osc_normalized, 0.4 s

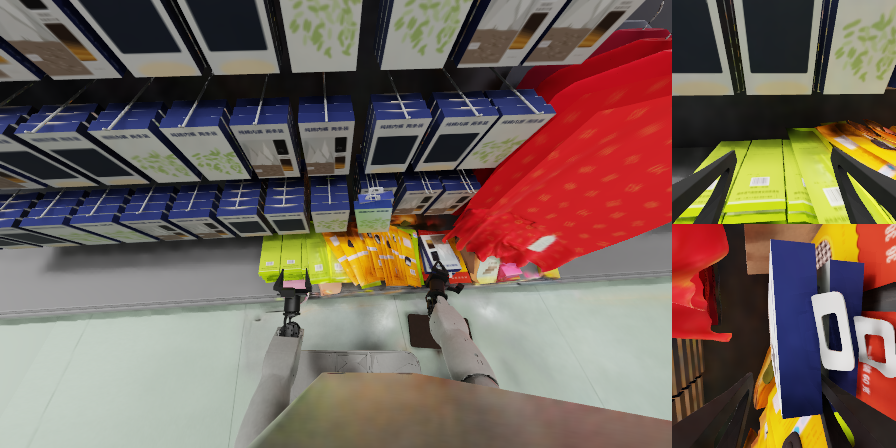R 522 -405 96, 91 -31 -26, -27 3 -96, 60. L 443 223 247, 99 1 14, 1 -100 0, 89. Base. Camera 160 60 1038, 54 0 -84, 0 -100 0

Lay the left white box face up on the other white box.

[0.052, -0.035, 0.055, 0.129, 0.398, 0.013, -0.91, 0.000, 0.000, 0.000, 0.000, 0.000, 0.000, -0.99, 0.000, 0.000, 0.000]
